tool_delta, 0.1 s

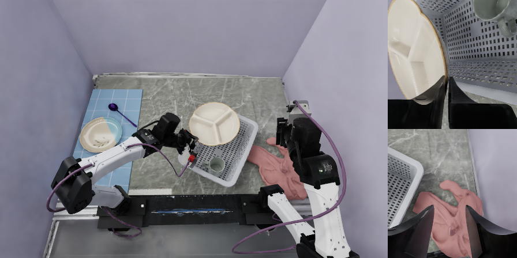R 352 653 377, 21 47 86, 96 -25 -11, 45. L 26 782 406, 82 56 11, -44 74 -51, 5. Camera 970, 2 86 50, 100 -2 0

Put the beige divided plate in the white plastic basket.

R500500500500500500501 L507487508502495500495
